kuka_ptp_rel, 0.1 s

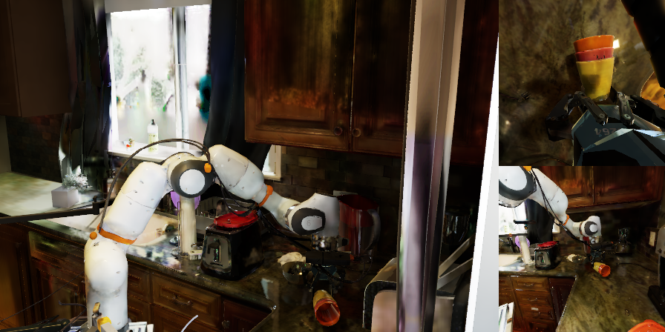R joints 12 30 -3 -97 -6 125 -63, 659 86 62, -2 -10 -100, -96 27 -1, 57. Camera 224 -1252 810, 14 97 -22, 99 -14 0

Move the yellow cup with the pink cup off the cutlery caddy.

PTP_REL {A1 0.84, A2 0.74, A3 -0.54, A4 0.63, A5 -1.01, A6 -0.47, A7 1.34}
GRIP(19.1)
